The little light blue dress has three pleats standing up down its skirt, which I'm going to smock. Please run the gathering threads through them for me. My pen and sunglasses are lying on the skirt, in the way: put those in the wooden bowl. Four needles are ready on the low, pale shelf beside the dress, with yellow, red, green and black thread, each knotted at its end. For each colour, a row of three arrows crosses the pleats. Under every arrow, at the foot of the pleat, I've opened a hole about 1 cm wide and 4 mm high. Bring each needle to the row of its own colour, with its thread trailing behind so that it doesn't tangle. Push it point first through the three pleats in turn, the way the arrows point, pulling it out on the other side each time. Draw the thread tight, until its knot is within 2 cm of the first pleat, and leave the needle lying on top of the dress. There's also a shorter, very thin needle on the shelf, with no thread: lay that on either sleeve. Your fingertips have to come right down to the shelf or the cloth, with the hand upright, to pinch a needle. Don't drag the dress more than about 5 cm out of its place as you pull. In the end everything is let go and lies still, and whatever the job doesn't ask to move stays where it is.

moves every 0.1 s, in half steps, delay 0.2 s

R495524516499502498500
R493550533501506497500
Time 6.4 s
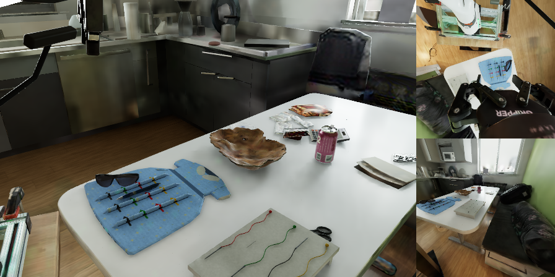C526 R446532403486599499460495591088e360470331

R490572549501508497500
R488558541501508497500
R489562542499510498500
R489562547501510497500
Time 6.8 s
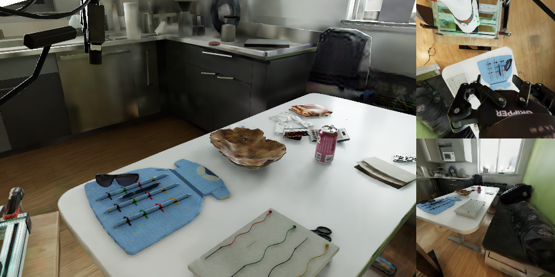C526 R445538407487599499461496592088e360470332

R487572555503512496500
R489556542502510499500
R489560542502510499500
R489564547502512499500
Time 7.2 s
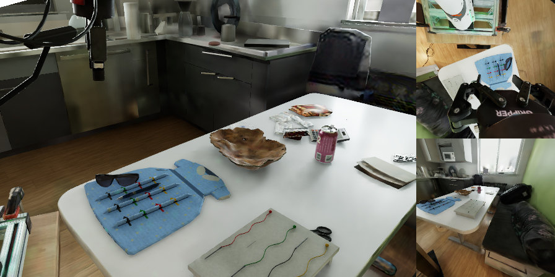C526 R444547413489599499464497593088e361469334

R488574554501512497500
R489556542502510499500
R487560543502510499500
R489562547502512499500
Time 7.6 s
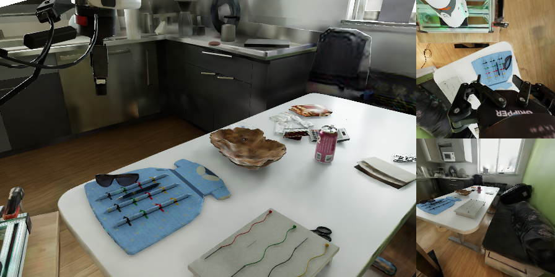C526 R442557419491600500467497594088e363468336

R487574555501512497500
R489558542500510500500
R488562545500510500500
R490564549502512499500
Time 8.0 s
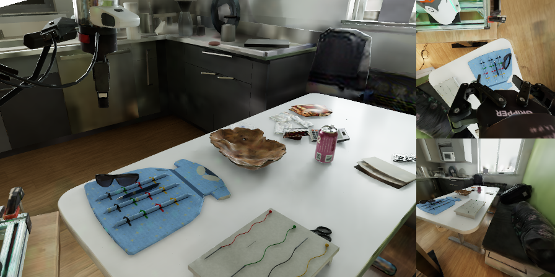C526 R441566425493600500471498596088e367466340

R487574555501512497500
R489558542500510500500
R489562542500510500500
R491564546500512500500
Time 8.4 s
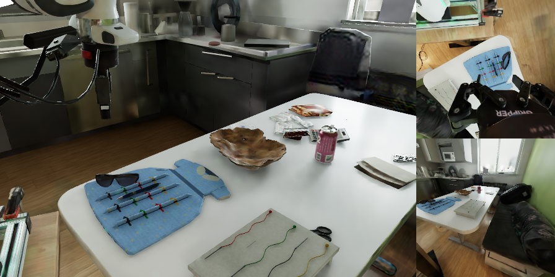C526 R439575432494600500474498597088e372465345

R492574552501512497500
R496560539499510498500
R498564538499510498500
R501566540498510496500
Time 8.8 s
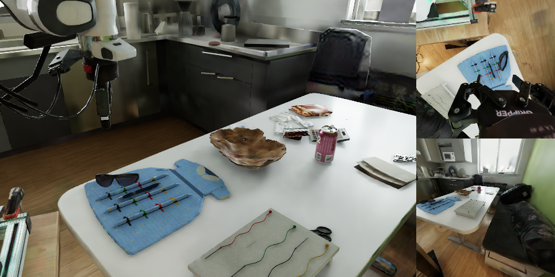C526 R436584438495600501478498598088e378464350

R502576549497510495500
R501558540496508497500
R500562546497508499500
R501564552497510499500
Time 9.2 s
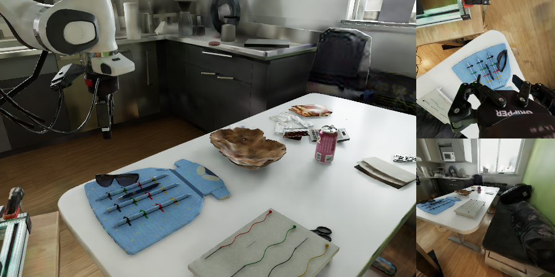C526 R435594444497600501482498598088e386464357

R501568556499510498500
R499558548500508500500
R498554547501508502500
R502546542501508502500
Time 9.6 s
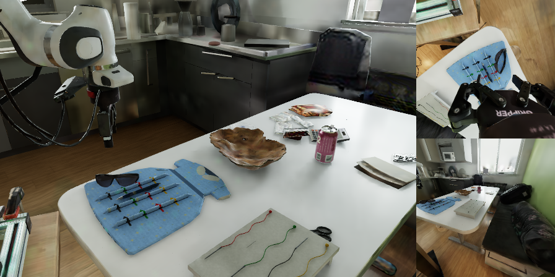C526 R434603449500600500485500599088e397465363

R503540539500508500500
R503534535500506500500
R503530530
R503526526500504500500
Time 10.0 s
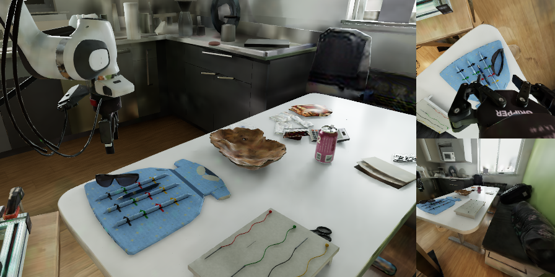C526 R433610454500600500488500599088e407468368

R503522521
R503520521500504500500
R504518520
R504518520499504498500
